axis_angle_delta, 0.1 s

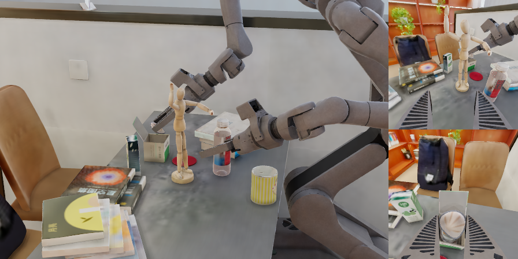R 582 -14 126, 74 1 -67, 3 -100 1, 61. L 373 315 185, 66 -56 -50, -64 -77 1, 99. Camera 363 1788 845, 5 -92 -38, -100 -5 0

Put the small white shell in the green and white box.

right position: 0.4 0.6 0.1; rotation: 0.25 -0.87 -0.42 2.4; gripper: 5.6
left position: 0.0 0.0 0.0; gripper: 10.0
